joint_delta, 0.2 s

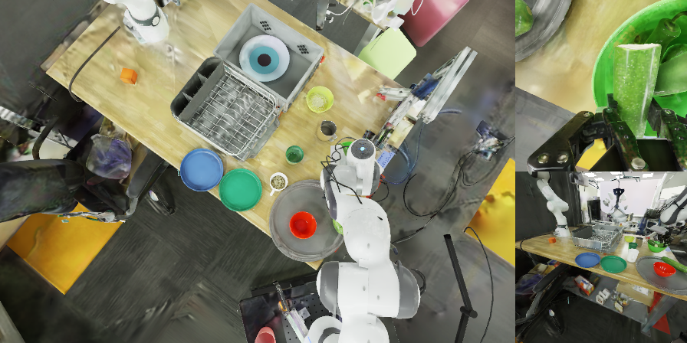R joints -3 43 -21 -103 -1 145 87, 595 -288 76, -6 -23 -97, 96 -27 1, 36. Camera 475 161 1328, 16 -4 -99, -23 -97 0

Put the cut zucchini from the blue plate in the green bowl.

R499503501506500498500464
